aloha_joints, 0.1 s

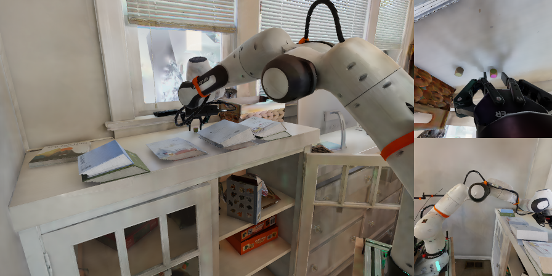R joints -6 43 -20 -68 1 136 26, 799 -312 19, 34 -33 -88, 69 72 0, 47. Camera 127 547 277, 55 -79 -27, -82 -57 -3
[-0.102, 0.752, -0.340, -1.192, 0.014, 2.378, 0.448, 0.54]

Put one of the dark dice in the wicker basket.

[-0.101, 0.737, -0.337, -1.218, 0.014, 2.383, 0.437, 0.09]
